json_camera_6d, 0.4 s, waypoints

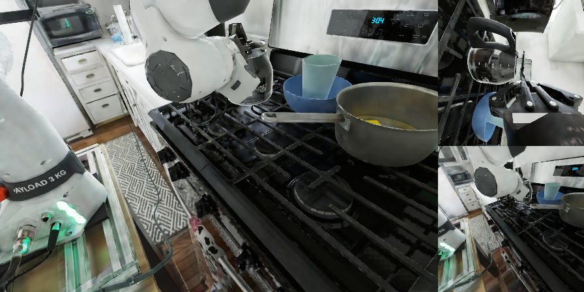R 71 -245 551, 40 -46 79, -10 -88 -46, 4. Camera 356, -13 -78 -61
{"arm": {"position": [0.071, -0.245, 0.551], "rotation": [-0.911, -0.107, 0.398, -0.098, -0.882, -0.462], "gripper": 0.004}}

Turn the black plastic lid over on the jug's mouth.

{"arm": {"position": [0.059, -0.266, 0.533], "rotation": [-0.882, -0.455, 0.123, 0.255, -0.682, -0.686], "gripper": 0.000}}
